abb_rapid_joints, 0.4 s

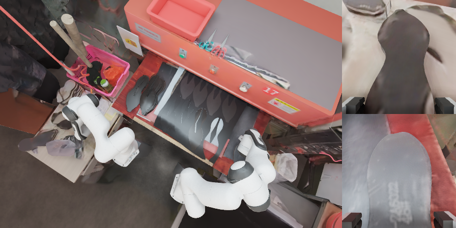R joints -50 32 23 -130 51 175 -28, 484 -530 246, 39 9 -92, -13 -98 -15, 78. L joints 69 76 20 -111 -14 207 8, -81 816 30, -31 43 -85, 85 52 -5, 78. Camera 125 -51 1540, 20 11 -97, 50 -87 0
T_ROB_R: MoveAbsJ [-49.6,31.8,22.7,-129.8,51.5,174.5,-28.3], vmax, fine, tool0;
T_ROB_R: g_MoveTo 77.9;
T_ROB_L: MoveAbsJ [69.4,76.3,20.4,-111.2,-13.7,206.8,8.5], vmax, fine, tool0;
T_ROB_L: g_MoveTo 78.0;

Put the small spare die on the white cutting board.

T_ROB_R: MoveAbsJ [-38.3,33.1,14.7,-129.5,48.6,179.2,-24.1], vmax, fine, tool0;
T_ROB_L: MoveAbsJ [70.6,78.4,21.3,-106.7,-12.2,204.3,9.4], vmax, fine, tool0;
